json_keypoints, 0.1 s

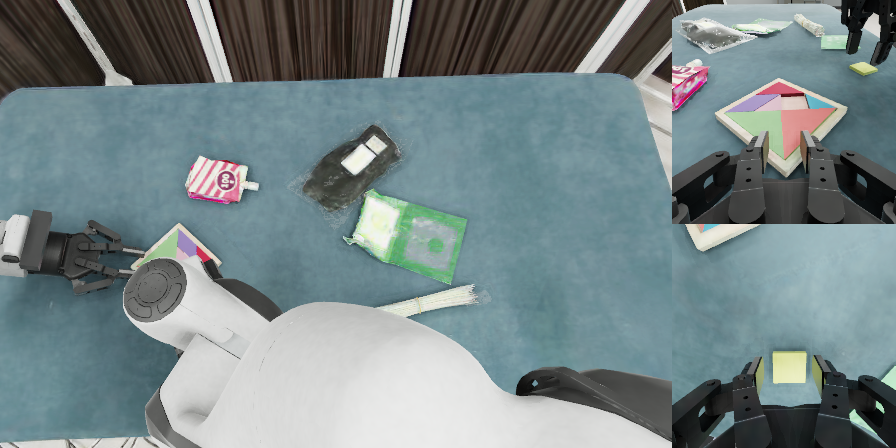R 336 175 42, -1 -2 -100, 56 -83 2, 44. L 453 380 27, 9 -89 -45, -100 -10 0, 29. Camera 241 -13 833, 37 4 -93, 10 -100 0
{"right": {"points": [337.0, 178.4, 161.6, 318.2, 202.0, 41.1, 354.1, 148.8, 42.2]}, "left": {"points": [442.4, 487.3, 80.5, 428.5, 377.9, 27.0, 477.7, 382.8, 27.1]}}

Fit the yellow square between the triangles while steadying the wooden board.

{"right": {"points": [326.2, 164.3, 153.8, 308.2, 190.5, 33.7, 344.2, 137.4, 33.8]}, "left": {"points": [439.3, 488.4, 72.8, 426.2, 379.4, 18.3, 475.4, 384.7, 18.3]}}
